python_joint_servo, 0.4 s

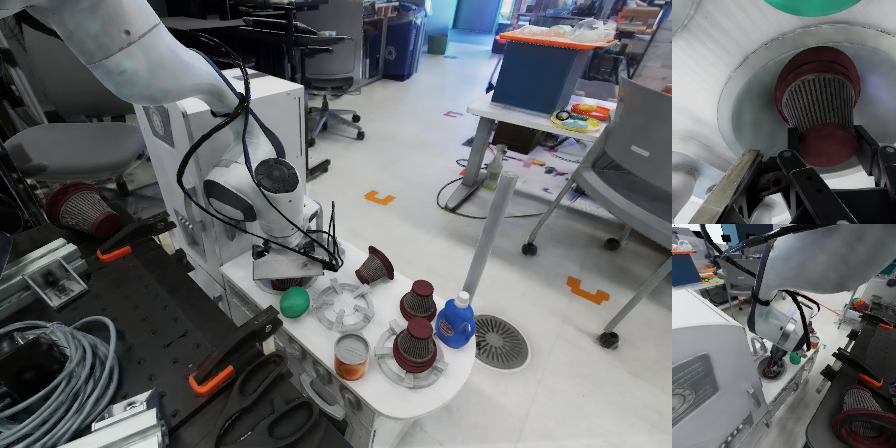R joints 36 84 -20 -81 107 153 -119, 592 172 20, 23 31 -92, -80 59 0, 46. Camera 232 -334 595, 59 56 -59, 70 -71 3
arm.servo_j([0.626, 1.467, -0.355, -1.422, 1.867, 2.670, -2.084])
arm.gripper.move(0.046)

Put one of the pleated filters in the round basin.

arm.servo_j([0.627, 1.464, -0.355, -1.426, 1.867, 2.670, -2.084])
arm.gripper.move(0.012)
